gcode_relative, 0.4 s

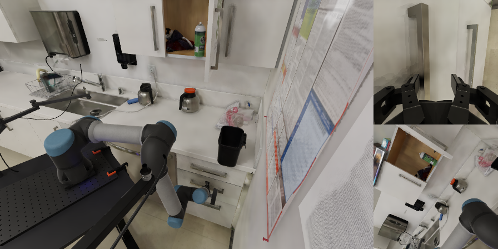R 603 -364 -287, 60 30 -74, -66 -34 -67, 50. Camera 15 -805 770, 55 60 -57, 74 -67 0

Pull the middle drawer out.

G91 G1 X-21.5 Y-10.6 Z0.0 A0.0 B0.0 C0.0 S50.3
